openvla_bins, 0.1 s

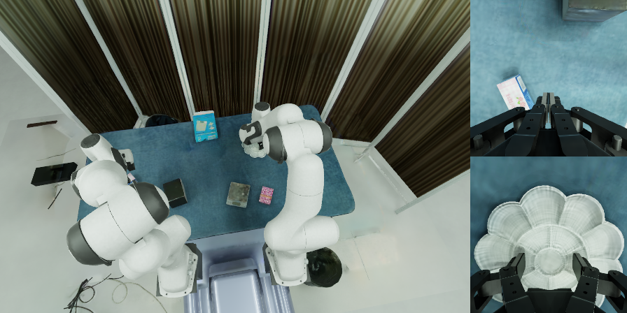R 129 -74 1442, 1 49 87, 52 74 -43, 59. L -498 109 1146, 1 50 87, 38 80 -47, 1. Camera 1233, -1 -50 -87

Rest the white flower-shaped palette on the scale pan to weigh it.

128 128 128 128 128 128 176 128 128 128 128 128 128 0
